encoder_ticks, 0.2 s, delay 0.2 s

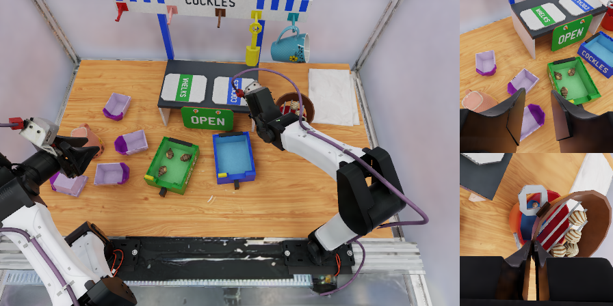R joints 30 92 60 -18 32 -18, 380 -198 120, 74 -17 -65, 33 -75 57, 4. L joints 44 37 45 -46 71 37, 214 295 259, 84 -50 -21, -52 -86 -1, 35. Camera -112 -39 855, 46 -1 -89, 0 -100 2
2392,3092,2733,1847,2414,1848,4,2548,2472,2566,1521,2854,2472,35

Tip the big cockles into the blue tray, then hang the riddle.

2392,3090,2740,1828,2412,1854,0,2548,2472,2566,1521,2854,2472,36
